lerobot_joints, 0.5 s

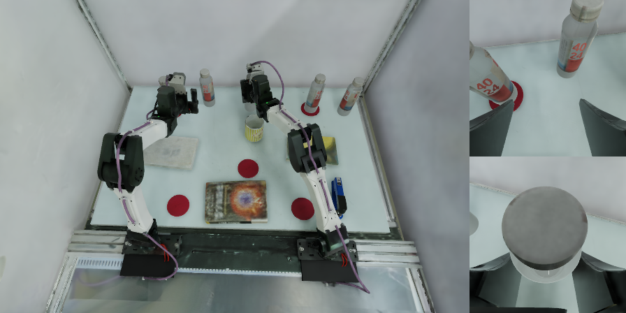R joints 23 146 122 3 7 3, 649 -38 107, 90 27 -35, 29 -96 0, 58. L joints -8 111 72 19 -1 0, 553 231 151, 93 -12 -33, -13 -99 1, 87. Camera -175 -24 950, 50 5 -86, 4 -100 -3
{"right_j1.pos": 23.2, "right_j2.pos": 146.1, "right_j3.pos": 121.8, "right_j4.pos": 3.2, "right_j5.pos": 6.7, "right_j6.pos": 2.9, "right_grip.pos": 66, "left_j1.pos": -8.4, "left_j2.pos": 110.7, "left_j3.pos": 71.9, "left_j4.pos": 18.8, "left_j5.pos": -0.6, "left_j6.pos": -0.2, "left_grip.pos": 100}

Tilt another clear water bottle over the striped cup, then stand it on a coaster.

{"right_j1.pos": 23.3, "right_j2.pos": 142.8, "right_j3.pos": 124.0, "right_j4.pos": -2.6, "right_j5.pos": 6.7, "right_j6.pos": -4.0, "right_grip.pos": 34, "left_j1.pos": -8.4, "left_j2.pos": 110.7, "left_j3.pos": 71.9, "left_j4.pos": 18.8, "left_j5.pos": -0.6, "left_j6.pos": -0.2, "left_grip.pos": 100}
